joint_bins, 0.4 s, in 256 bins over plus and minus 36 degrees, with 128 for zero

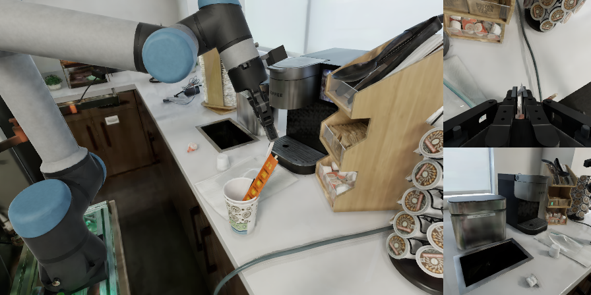R joints -203 -95 110 -124 -106 -3, 499 -143 246, 19 -38 -91, -42 -87 28, 5. Camera 211 -548 497, 33 80 -50, 90 -43 -9

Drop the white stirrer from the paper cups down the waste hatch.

130 131 115 139 127 130 0
